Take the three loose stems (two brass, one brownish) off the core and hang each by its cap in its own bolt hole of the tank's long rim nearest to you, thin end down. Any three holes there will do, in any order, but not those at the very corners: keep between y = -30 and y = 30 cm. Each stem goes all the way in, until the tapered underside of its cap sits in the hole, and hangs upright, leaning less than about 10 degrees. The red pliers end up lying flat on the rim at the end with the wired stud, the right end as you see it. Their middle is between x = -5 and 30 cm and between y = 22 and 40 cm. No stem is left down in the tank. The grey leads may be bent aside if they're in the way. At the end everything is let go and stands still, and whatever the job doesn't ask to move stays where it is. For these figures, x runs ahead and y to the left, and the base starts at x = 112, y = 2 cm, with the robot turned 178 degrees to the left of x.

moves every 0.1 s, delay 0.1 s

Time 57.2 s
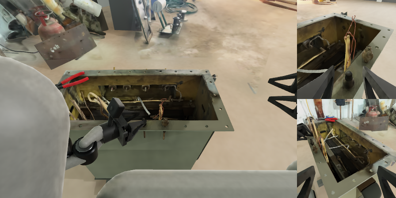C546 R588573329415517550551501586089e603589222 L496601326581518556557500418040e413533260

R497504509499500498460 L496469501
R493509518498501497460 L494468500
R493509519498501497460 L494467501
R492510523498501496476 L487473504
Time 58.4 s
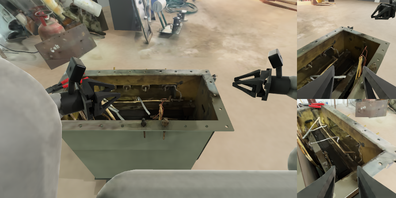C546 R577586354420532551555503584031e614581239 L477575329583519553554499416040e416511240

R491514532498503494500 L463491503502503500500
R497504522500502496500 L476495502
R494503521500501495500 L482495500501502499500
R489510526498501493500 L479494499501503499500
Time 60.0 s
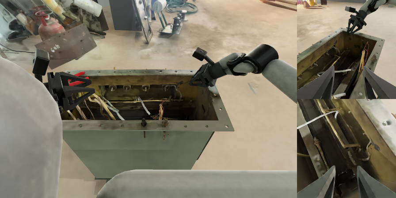C546 R546603373440573532548501588031e609565277 L461571329587517547547501412040e416509238

R478502499496496491500
R479496499498494492500
R482503497497493486500
R473504491496490485500
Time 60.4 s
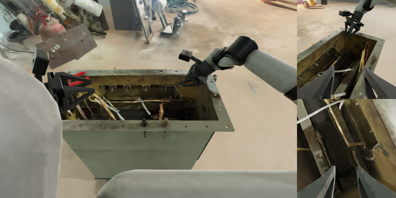C546 R539605372451584524542499591031e604560286 L461571329587517547547501412040e416509238

R474499492497489485500
R479499494498490484500
R478500493498490485500
R476501492497489485500
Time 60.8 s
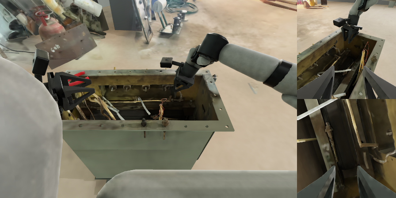C546 R528608367471595511526497597031e593551296 L461571329587517547547501412040e416509238

R477502492497490485500
R474506492498491485500
R471512491498491485500
R473520492497493488500
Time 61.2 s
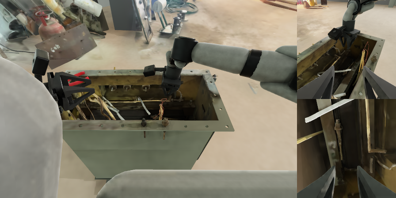C546 R518612363491600503511498599031e581544303 L461571329587517547547501412040e416509238

R476525493498496491500
R482522495499498493500
R488523495499499496500
R492523496499499498500
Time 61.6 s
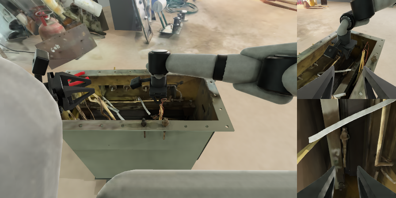C546 R510620361503600500505500600031e567545307 L461571329587517547547501412040e416509238

R496524496498500497500
R498520498
R496511499
R498509500
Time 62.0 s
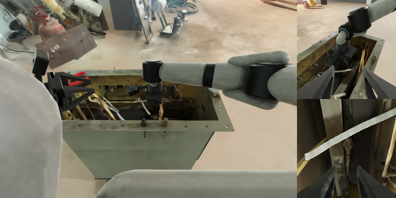C546 R508628359506600498506502600031e563549307 L461571329587517547547501412040e416509238

R501510501
R502511500
R501510500
R501510500
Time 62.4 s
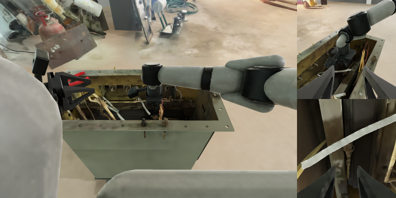C546 R508631359506600498506502600031e562551307 L461571329587517547547501412040e416509238

R501510500
R501509500
R501506501
R500503501
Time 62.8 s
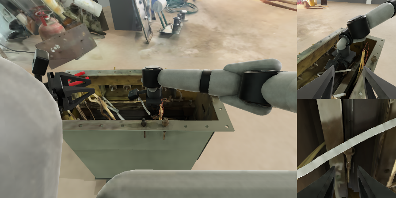C546 R508634359506600498506502600031e562553307 L461571329587517547547501412040e416509238

hold
hold
R501501501
R502501501
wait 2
R502512501
R503521502501500501500
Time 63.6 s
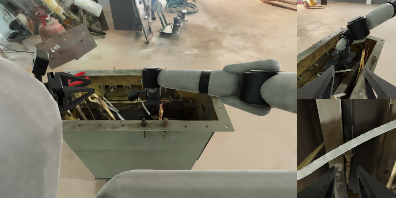C546 R508635360506600498505501600031e561554307 L461571329587517547547501412040e416509238

R502518499
R500514499500501502500
R501512502
R502514501500501502500
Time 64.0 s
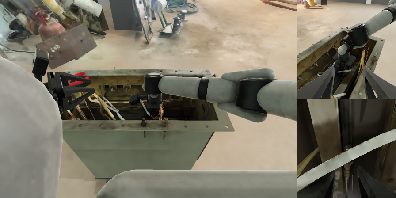C546 R509642360505600500505500600031e561558306 L461571329587517547547501412040e416509238

R500511500
R499508501
R500508500
R498506500
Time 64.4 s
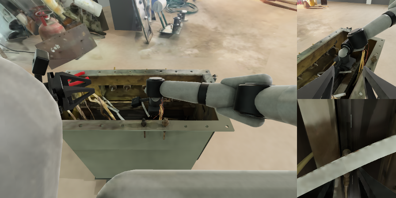C546 R510647360504600499506500600031e561561305 L461571329587517547547501412040e416509238

R498503501
R498502501
R498502501
R498502501
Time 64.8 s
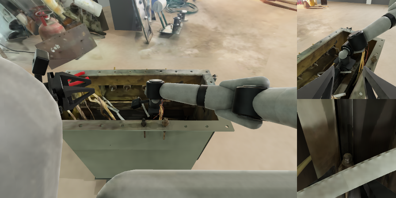C546 R509649360504600499505500600031e561562305 L461571329587517547547501412040e416509238

R499502501
R499502500500501501470
R500502500500501501470
R500501498500501501477
